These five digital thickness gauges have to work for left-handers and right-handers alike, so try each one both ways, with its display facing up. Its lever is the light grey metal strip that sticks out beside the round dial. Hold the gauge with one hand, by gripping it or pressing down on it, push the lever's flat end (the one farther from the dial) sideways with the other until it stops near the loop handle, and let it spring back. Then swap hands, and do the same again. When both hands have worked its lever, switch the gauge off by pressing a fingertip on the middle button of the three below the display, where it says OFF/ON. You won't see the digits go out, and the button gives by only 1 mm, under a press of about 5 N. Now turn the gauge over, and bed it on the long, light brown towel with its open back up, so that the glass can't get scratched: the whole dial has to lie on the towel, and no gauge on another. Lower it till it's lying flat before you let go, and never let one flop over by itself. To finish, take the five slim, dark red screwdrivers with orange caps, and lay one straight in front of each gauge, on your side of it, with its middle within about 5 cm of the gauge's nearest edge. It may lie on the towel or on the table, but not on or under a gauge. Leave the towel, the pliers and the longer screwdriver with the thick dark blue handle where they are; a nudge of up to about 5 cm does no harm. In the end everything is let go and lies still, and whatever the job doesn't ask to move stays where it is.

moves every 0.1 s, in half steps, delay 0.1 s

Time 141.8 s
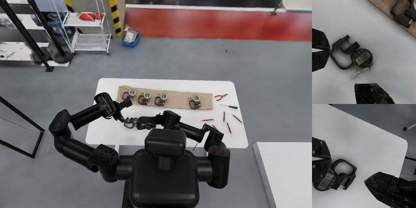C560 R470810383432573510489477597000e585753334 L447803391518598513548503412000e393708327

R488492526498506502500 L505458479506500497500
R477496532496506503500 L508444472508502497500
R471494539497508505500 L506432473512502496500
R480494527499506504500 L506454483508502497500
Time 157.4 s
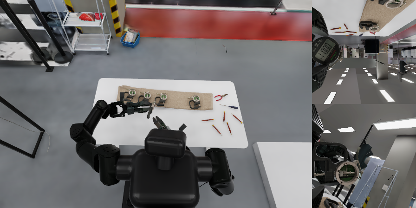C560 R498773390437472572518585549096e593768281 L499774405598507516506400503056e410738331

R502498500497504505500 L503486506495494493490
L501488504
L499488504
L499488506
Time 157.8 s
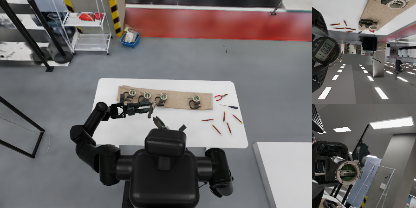C560 R498772390439471574516587547096e592768279 L500774405598505519503400507056e409739330

L499488506
L499490506
L499492504
L498494502
L500496502
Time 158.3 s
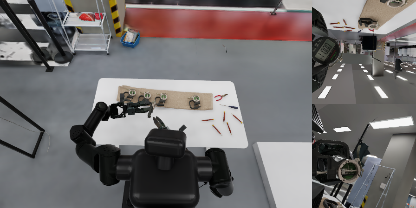C560 R498772390439471574516587547096e592768279 L500773406598504519503400507056e409739330

hold
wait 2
R495496509498500502500
R491492520499500504500
R483486533499502504500
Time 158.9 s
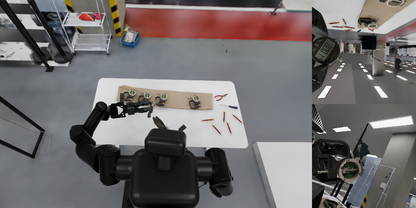C560 R497772391439471574515587546096e591768280 L500773406598504519502400507056e409739330

R476484540499502504500
R477482534
R480488525
R488496512500500500460
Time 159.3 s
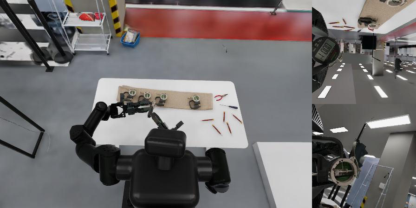C560 R494769398441471575514588546096e586770284 L500773406598504519502400507056e409739330

R494498503500500500460
R498500500500500500460
R498500500500500500460
R498500500500500500460
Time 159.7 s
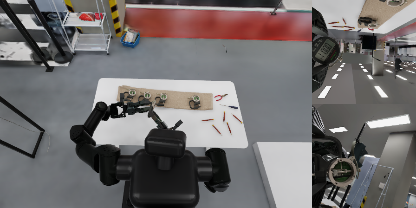C560 R493769399441471575514588545085e585770285 L500772406598503519502400507056e409739330

R498500500500500500460
L500500500500500500514
L500500500500500500513
L500500498500500500511
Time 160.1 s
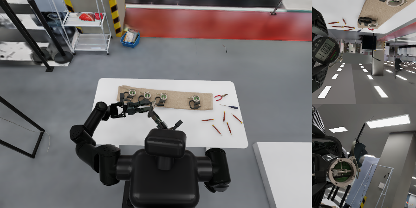C560 R493769399441471575514588545085e585770285 L500772406598503519502400507059e409739330

L498502498500500500506
R500496500 L498506498
R500496500 L498506498
L498506498
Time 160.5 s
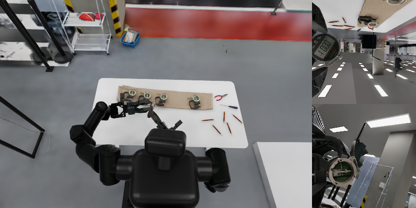C560 R492770399441471575514588545085e585770285 L500772406598503519502400506068e409739330

L498504500
R502498502500500498490 L476502502
R505500503499500496490 L456500503
R521516517491502481490 L438504507507500509500
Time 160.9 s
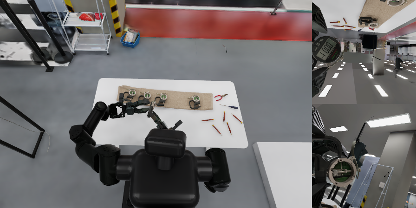C560 R492769399441471575514588545085e586770286 L497772406598503519501400507068e409738330

R537532531485504468490e557484518 L434506508513502518500
R552530537484506464490 L448508506520504523500
R550534539484504464490 L464512505524506527500
R532518523493502479490 L484506500517506516500
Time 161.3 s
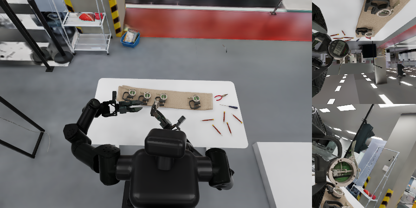C560 R499776405439494579535587534085e595767289 L486775406597515518516401496068e404733330

R537518529493504479490 L484504502517504516500
R543534532483504470490 L478516501522504525500
R537518529491504479490 L482508501515504516500
R537512531493504479490 L484510498515504516500
